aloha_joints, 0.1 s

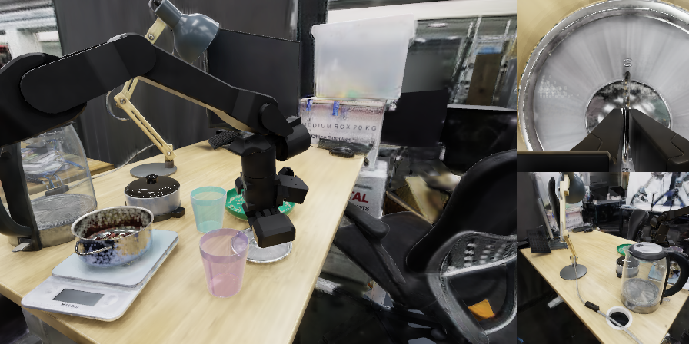R joints -23 149 126 -57 -4 26, 499 -197 25, 19 0 -98, -74 -66 -14, 2. Camera 76 -378 316, 86 39 -33, 43 -90 3
[-0.401, 2.594, 2.203, -1.003, -0.074, 0.462, 0.02]

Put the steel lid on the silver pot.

[-0.398, 2.561, 2.244, -1.073, -0.075, 0.460, 0.00]
